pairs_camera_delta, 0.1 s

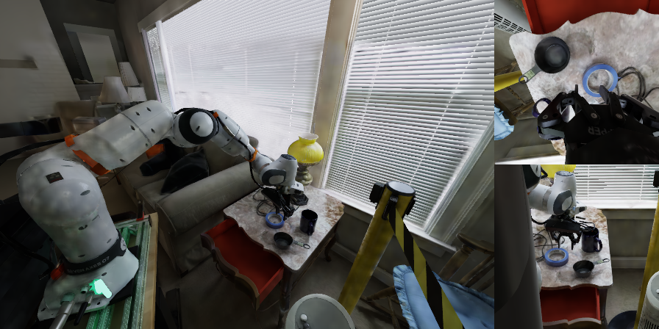R 182 272 929, -1 89 45, -55 -38 74, 55. Camera 744, 0 -89 -45

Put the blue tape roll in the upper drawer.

position x=+0 y=+8 z=+3 rotation rx=-0.1 ry=+0.0 rz=-0.1 grip=-1
